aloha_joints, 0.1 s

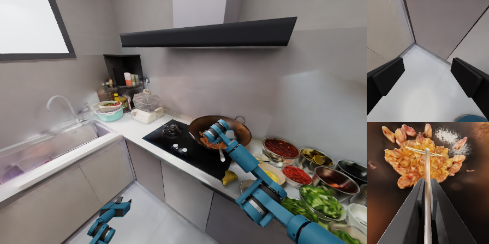R joints 155 -106 53 56 -3 -95 -139, 708 -234 175, 59 -19 -79, -13 -98 14, 7. L joints -81 -93 100 -80 22 26 -25, 527 408 -218, 74 -1 -67, 1 -100 3, 72. Torso joints 237. Base. Camera 54 2 701, 87 0 -50, 0 -100 1
[-1.417, -1.626, 1.751, -1.403, 0.389, 0.456, -0.436, 1.00, 2.710, -1.844, 0.916, 0.982, -0.046, -1.660, -2.432, 0.10, 0.237, 0.000, 0.000, 0.000]

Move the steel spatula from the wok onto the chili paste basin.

[-1.417, -1.626, 1.751, -1.403, 0.389, 0.456, -0.436, 1.00, 2.730, -1.844, 0.916, 0.987, -0.029, -1.682, -2.436, 0.00, 0.237, 0.000, 0.000, 0.000]
